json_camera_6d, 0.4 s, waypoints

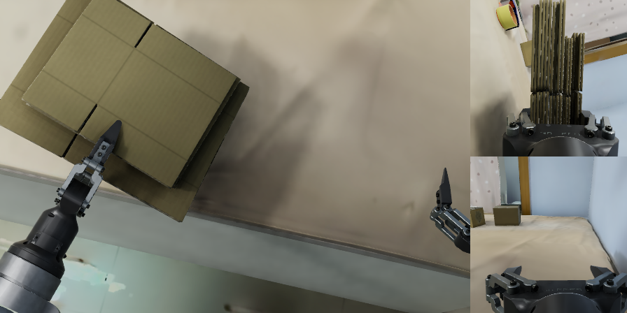R 331 20 855, 9 -83 55, 100 9 -4, 103. L -156 -29 826, 43 -84 33, 29 -22 -93, 66. Camera 929, 0 -30 -95
{"right": {"position": [0.331, 0.020, 0.855], "rotation": [0.019, -0.555, -0.832, 0.995, 0.088, -0.036], "gripper": 0.103}, "left": {"position": [-0.156, -0.029, 0.826], "rotation": [-0.853, -0.500, -0.152, 0.293, -0.218, -0.931], "gripper": 0.066}}

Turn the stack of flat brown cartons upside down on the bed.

{"right": {"position": [0.331, 0.020, 0.855], "rotation": [0.019, -0.555, -0.832, 0.995, 0.088, -0.036], "gripper": 0.103}, "left": {"position": [-0.141, -0.065, 0.816], "rotation": [-0.773, -0.537, -0.337, 0.467, -0.123, -0.875], "gripper": 0.025}}
